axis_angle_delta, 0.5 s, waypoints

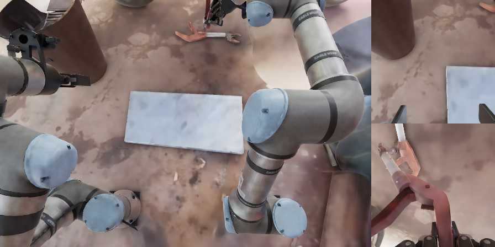R 773 -46 279, 22 51 -83, -97 2 -24, 20. L 371 373 419, 48 2 -88, 2 -100 -1, 88. Camera 67 27 920, 34 2 -94, 2 -100 -1

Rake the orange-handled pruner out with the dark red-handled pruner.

right position: -3.7 0.1 1.0; rotation: 0.02 1.00 -0.01 2.8; gripper: 0.0
